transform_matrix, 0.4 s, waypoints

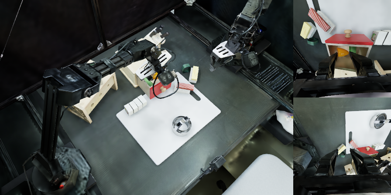R -58 -236 145, 0 21 -98, 6 98 21, 39. L 102 -57 78, 0 -23 -97, 6 97 -23, 40. Camera -305 331 833, 39 -33 -86, -63 -77 0
right matrix: -0.998 0.056 0.005 -0.058 0.056 0.976 0.211 -0.236 0.007 0.211 -0.978 0.145; gripper: 0.039
left matrix: -0.998 0.063 -0.002 0.102 0.062 0.971 -0.232 -0.057 -0.012 -0.232 -0.973 0.078; gripper: 0.040

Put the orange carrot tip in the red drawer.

right matrix: -0.998 0.058 0.002 -0.058 0.058 0.976 0.212 -0.236 0.010 0.211 -0.977 0.145; gripper: 0.040
left matrix: -0.998 0.059 -0.012 0.100 0.060 0.976 -0.211 -0.054 -0.001 -0.211 -0.977 0.061; gripper: 0.027
